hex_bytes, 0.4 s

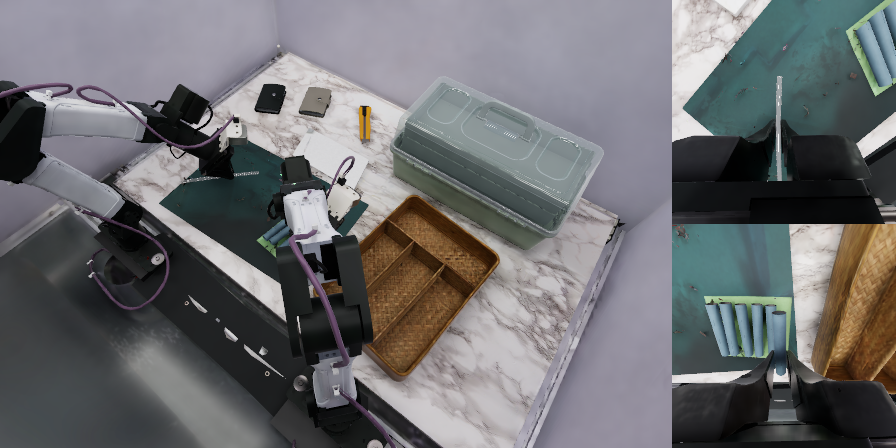R -52 765 411, 19 94 29, 76 5 -65, 17. L -269 774 629, 64 76 12, 20 -1 -98, 6. Camera 831, 0 85 52, 100 0 0

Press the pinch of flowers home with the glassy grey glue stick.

7DA80F8277C67DA823E0A7C38038217F880D7BBFFF
